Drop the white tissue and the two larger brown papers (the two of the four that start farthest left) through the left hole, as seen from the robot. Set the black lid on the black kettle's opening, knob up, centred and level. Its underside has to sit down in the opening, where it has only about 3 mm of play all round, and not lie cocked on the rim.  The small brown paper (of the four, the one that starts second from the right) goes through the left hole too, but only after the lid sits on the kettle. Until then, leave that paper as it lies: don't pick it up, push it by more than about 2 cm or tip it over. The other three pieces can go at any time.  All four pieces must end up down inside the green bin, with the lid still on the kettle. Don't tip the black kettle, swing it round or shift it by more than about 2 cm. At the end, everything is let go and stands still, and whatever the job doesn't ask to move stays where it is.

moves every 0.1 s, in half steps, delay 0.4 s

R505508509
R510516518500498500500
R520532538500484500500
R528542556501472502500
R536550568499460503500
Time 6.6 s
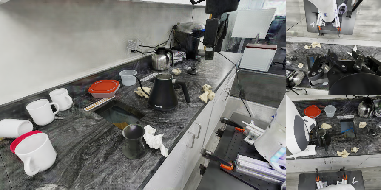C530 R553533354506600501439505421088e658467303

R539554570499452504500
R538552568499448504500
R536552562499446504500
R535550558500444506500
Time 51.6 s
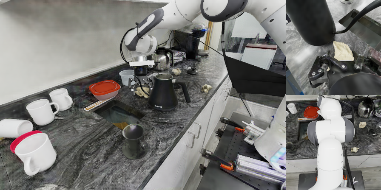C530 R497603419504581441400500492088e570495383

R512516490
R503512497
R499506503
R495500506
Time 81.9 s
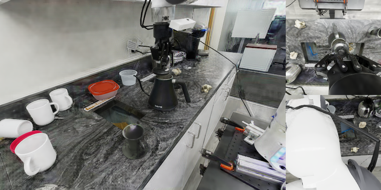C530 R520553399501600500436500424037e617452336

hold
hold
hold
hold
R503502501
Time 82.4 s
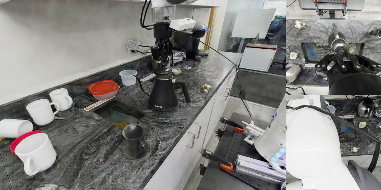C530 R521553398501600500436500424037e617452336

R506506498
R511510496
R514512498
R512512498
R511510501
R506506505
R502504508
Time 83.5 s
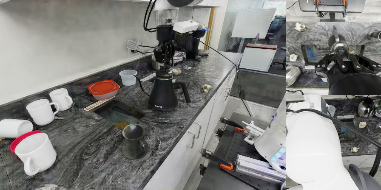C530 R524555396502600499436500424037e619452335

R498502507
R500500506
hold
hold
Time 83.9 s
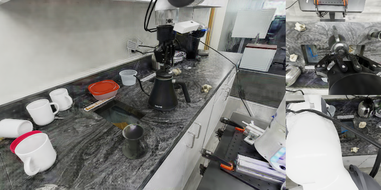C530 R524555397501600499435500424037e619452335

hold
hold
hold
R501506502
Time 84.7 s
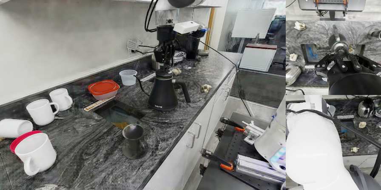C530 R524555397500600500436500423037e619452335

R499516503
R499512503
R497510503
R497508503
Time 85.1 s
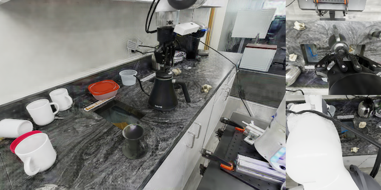C530 R524557397500600500436500423037e619452335

R497506503
R497506503
R497506503
R497506503
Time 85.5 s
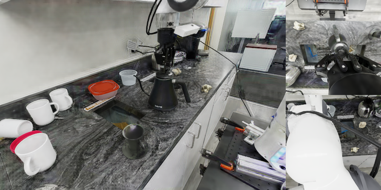C530 R524558397500600500436500423037e619452335

R497506503
R497506503
R497506503
R497504503
R497502503
hold
R497498503
R497496503
R497496503
R499496503
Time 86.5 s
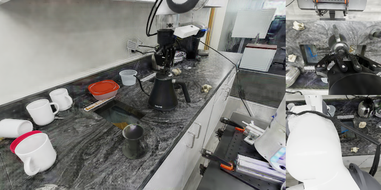C530 R524559397500600500436500423037e619452335

hold
hold
hold
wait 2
R502500499500502500540
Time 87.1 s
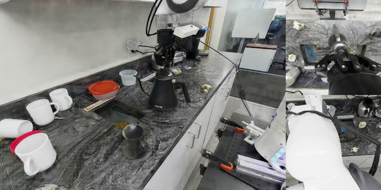C530 R524558398500600500436500423037e618452335

R502500499500502500540
R502498499500502500540
R501496497500502500540
R501486497500502500530
R501476497500502500517
R521460502
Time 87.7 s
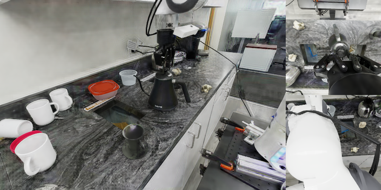C530 R524558398500600500436500423052e618452335

R544448505
R573458511
R593470515
R605490515
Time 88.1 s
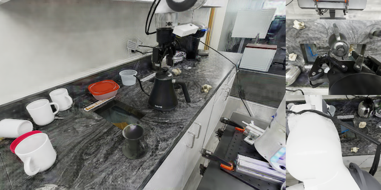C530 R523557398500600501436500423088e619452335

R611508511
R610524509499512503500
R604530509501524502500
R597536514501536504500
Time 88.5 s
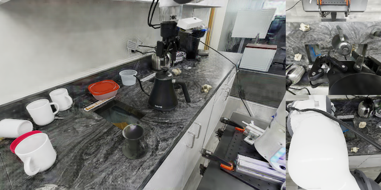C530 R530552403501600500434501425088e622452334

R590538518504546505500
R586540519504552505500
R584542520506554505500
R581542518506554505500
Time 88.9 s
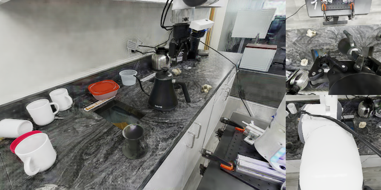C530 R544556408503600498429501429088e627452332

R581542518506554505500
R579542519506554505500
R578544522506554505500
R576546522504554505500
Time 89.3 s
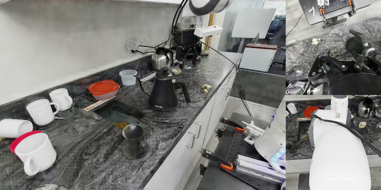C530 R556562414503600498414501449088e628452331

R575550525503556503500
R571554526503554503500
R570558528503554501500
R568564531503540501500
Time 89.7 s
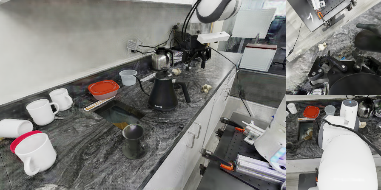C530 R568568419502600498404501473088e629452331

R567566531502528499500
R567570531502518499500
R564572530502510499500
R556578524
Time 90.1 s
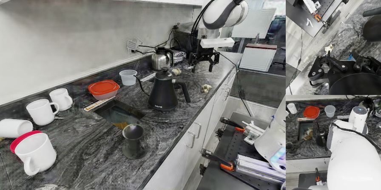C530 R579575425500600499400500499088e628452333

R548580519
R532564509
R517560501
R505554494
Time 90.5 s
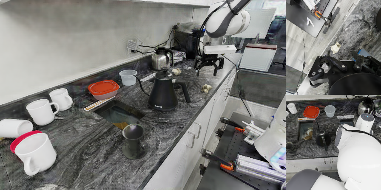C530 R588583431501600499400501509088e625452339

R498548492
R496544489500502506500
R496538487500502506500
R493528485500502506500
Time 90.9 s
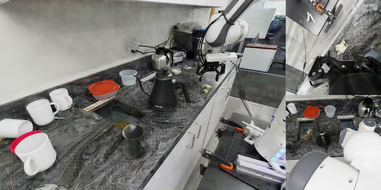C530 R594593434503600499400503509088e620453347

R493526485500502506500
R491524486502502508500
R491526486502500508500
R491528484500500506500
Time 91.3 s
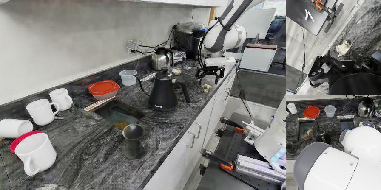C530 R595598434503600499400503509088e617454351

R493526483500500506500
R491520484500502506500
R491514486502502506500
R491508486502502506500
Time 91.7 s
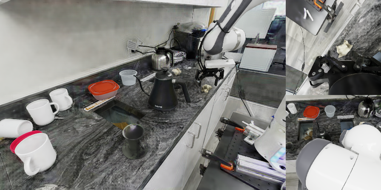C530 R595600435503600500400503509088e615455353

R491506486502502506500
R491506484500502506500
R491506484
R494502487
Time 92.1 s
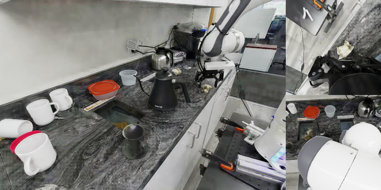C530 R595602434503600499400503508088e614455354

R496500493
R497496497
R497496499
R497494499
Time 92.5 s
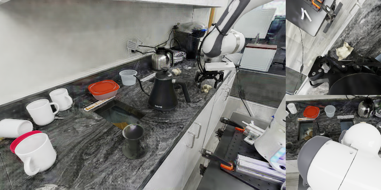C530 R594603433501600499400501509088e614455354

R497494499
R497494499
R500494500
R500494500
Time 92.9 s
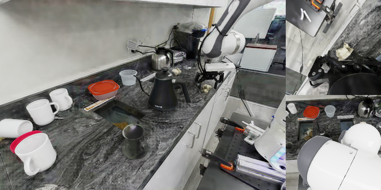C530 R594604433501600499400501509088e614455354

R500494500
R500496500
R500496500
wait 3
R503500497
R503500497
R503500497
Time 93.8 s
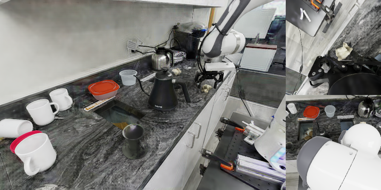C530 R593603433500600500400500509088e614455354

R503500497
R503500497500500500460
R501500497500500500460
R502500499500500500460
R500500500500500500460
R504504499499500498460
R503502497499500498460
R502500499499500498460
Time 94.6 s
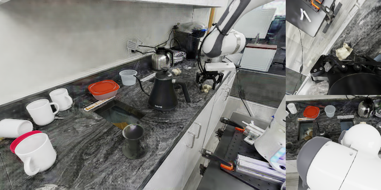C530 R593603433500600500400500509062e614455354

R501500502499500498460
hold
hold
hold
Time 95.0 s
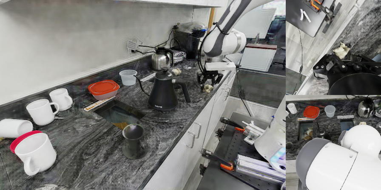C530 R593603432500600500400500509050e615455353

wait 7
R501500504
R499500504
hold
hold
hold
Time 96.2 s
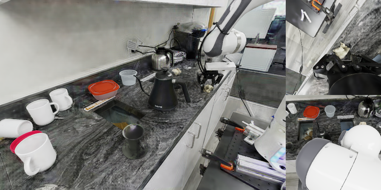C530 R594603432500600499400500509050e615455353

hold
hold
R500488500
R500474500
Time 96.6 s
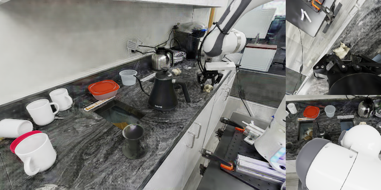C530 R593602432500600500400500509050e615455353

R489448491
R477422480
R459412465
R447412452504500507490
